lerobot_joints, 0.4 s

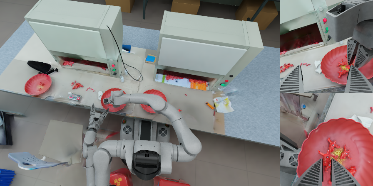R joints 10 25 -103 -63 54 -62 30, 430 299 61, 20 22 -95, 94 24 26, 20. L joints 147 -2 -40 -158 -8 24 -26, 361 391 147, 92 3 -38, -10 -95 -30, 119. Camera -118 33 1321, 48 3 -88, 8 -100 0
{"right_j1.pos": 9.7, "right_j2.pos": 25.2, "right_j3.pos": -102.7, "right_j4.pos": -62.7, "right_j5.pos": 54.3, "right_j6.pos": -61.8, "right_j7.pos": 30.4, "right_grip.pos": 17, "left_j1.pos": 147.1, "left_j2.pos": -1.6, "left_j3.pos": -39.8, "left_j4.pos": -158.4, "left_j5.pos": -8.4, "left_j6.pos": 24.5, "left_j7.pos": -25.5, "left_grip.pos": 99}

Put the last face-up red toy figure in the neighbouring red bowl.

{"right_j1.pos": 3.9, "right_j2.pos": 25.4, "right_j3.pos": -99.4, "right_j4.pos": -61.6, "right_j5.pos": 44.2, "right_j6.pos": -63.9, "right_j7.pos": 34.2, "right_grip.pos": 14, "left_j1.pos": 147.1, "left_j2.pos": -1.6, "left_j3.pos": -39.8, "left_j4.pos": -158.4, "left_j5.pos": -8.4, "left_j6.pos": 24.5, "left_j7.pos": -25.5, "left_grip.pos": 99}
